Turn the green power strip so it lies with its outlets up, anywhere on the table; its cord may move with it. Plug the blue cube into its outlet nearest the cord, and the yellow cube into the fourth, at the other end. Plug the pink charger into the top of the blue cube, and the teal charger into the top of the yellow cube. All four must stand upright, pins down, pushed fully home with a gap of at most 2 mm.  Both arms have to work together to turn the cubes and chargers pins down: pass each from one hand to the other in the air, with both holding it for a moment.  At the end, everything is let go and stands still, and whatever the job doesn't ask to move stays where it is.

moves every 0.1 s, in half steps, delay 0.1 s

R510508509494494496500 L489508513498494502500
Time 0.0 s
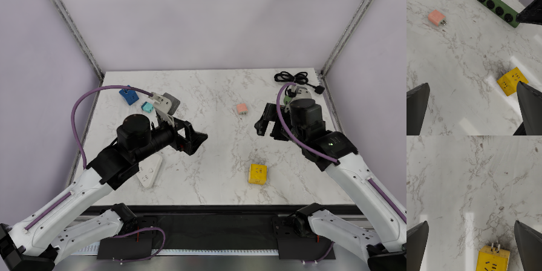C560 R555658353480558579595530502086 L495640341572523566569472434086

R521516517488486491500 L477514525498488502500
R540524532483484487500 L462524542496478504500
R557520547481486487500 L449534557494472506500
R559508555485484487500 L444536565494468508500
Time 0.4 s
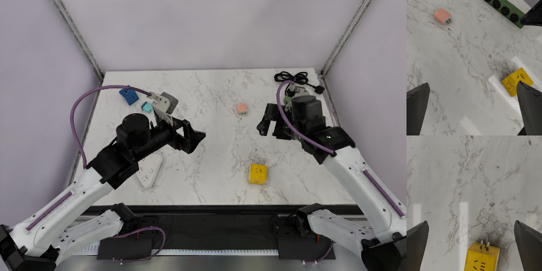C560 R560665357482567572597525501086 L491643345567525570574472439086

R538494540492484492500 L459528548496476506500
R538498538491484489500 L459526548498476504500
R542500540489484489500 L457524550498474504500
R561504556485486487500 L444526563498468504500
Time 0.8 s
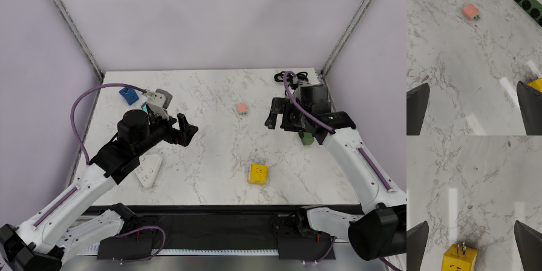C560 R567667362482573566598521503086 L485648351558530576581473448086

R551504545487488489500 L457518554500474502500
R550508539485486489494 L455516555500474502500
R550506539485484487494 L453514557502472500500
R563508552483486487495 L444516569502468502500
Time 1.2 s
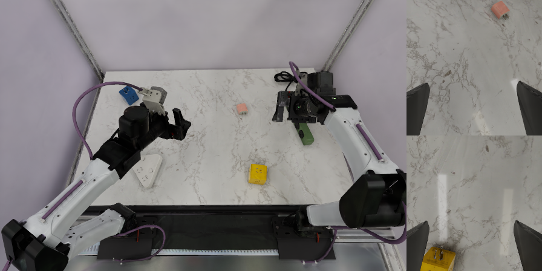C560 R576671371484581557599515506081 L477654359545536582589475462086

R552506539487488489500 L457508556504474500500
R552510535485488489500 L457510556504474500500
R552508537483488489500 L455508557504472500500
R563506554483488489500 L444514567502468500500
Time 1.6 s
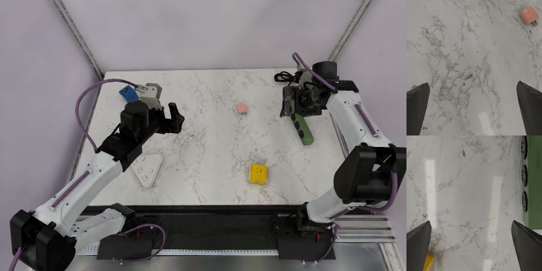C560 R584675377487586549599510508081 L471658366534539586594478473086

R554508541484492491500 L453508557502472500500
R556516529479490489493 L453504559504472500500
R559516525475488487493 L450496563508470500500
R572516540475488485495 L442498575508464500500
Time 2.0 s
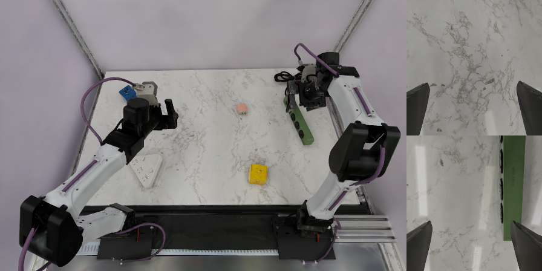C560 R592678385489590541599507511077 L464665372521545587597480487086

R574528538473490484500 L435500582508462502500
R567536526471492486500 L435494584508460502500
R557534519471492488500 L435486584510462503500
R537526514480494491492 L435486584510460503500
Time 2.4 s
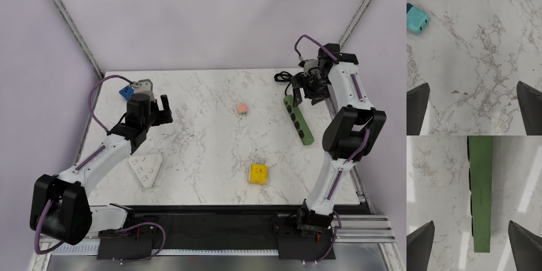C560 R601683395493595531599502515074 L455673381504550587599485504086

R527520510486498493492 L433490584510460503500
R518516501490500495494 L433494582510460503500
R516502503 L431498582508460504500
R514496503 L429498582508458504500
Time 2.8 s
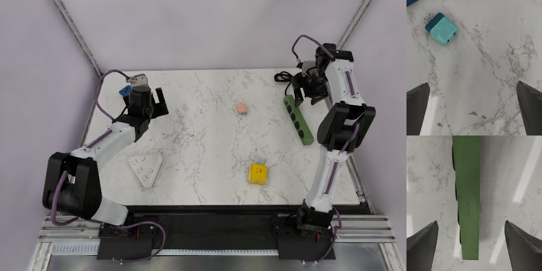C560 R604688398494597525598501517067 L446678391488552584597490521086

R512494495 L429496580510460505500
R510492497 L427500578508458504500
R510494495 L426504576506458506500
R510494497 L428504574504458506500
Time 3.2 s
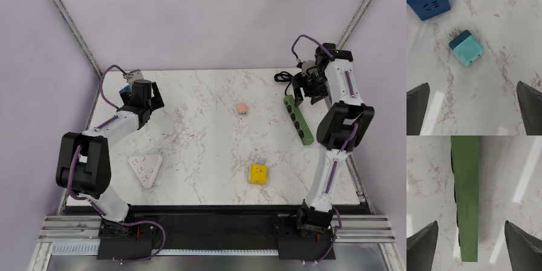C560 R604688398494597525598501518067 L438684401471553579593495537086

R510494497 L428510570502460508500
R508496496 L426518564498460508500
R506500496 L426520560498462508500
L435518554498466506500
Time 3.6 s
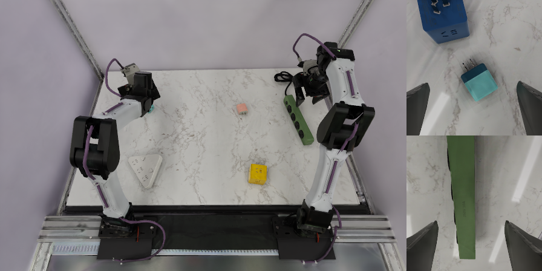C560 R605687398495597525599500517067 L429688412457553573585498552086

L443514545500474506500
L454506537500478504500
L460502532502482504500
L464498528502486502500
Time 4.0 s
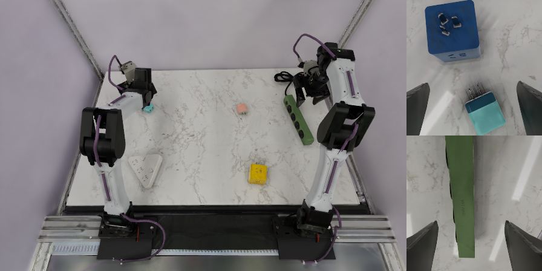C560 R605687397495597524599500517067 L423692419448553567580501560086

L469498522502488502500
L469498518502490502500
L471496518502490502500
L473496518504490502500
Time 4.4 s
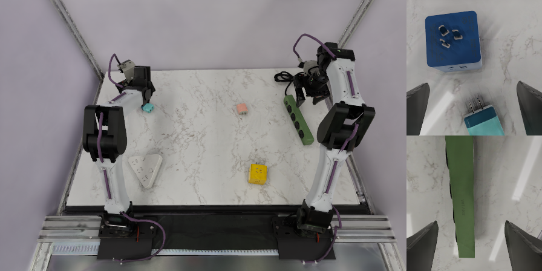C560 R605687397495597524599500517067 L421694422446553565578502563086

L473496520504492502500
L475494517504492502500
L477490515504492500500
L481486513504494500500
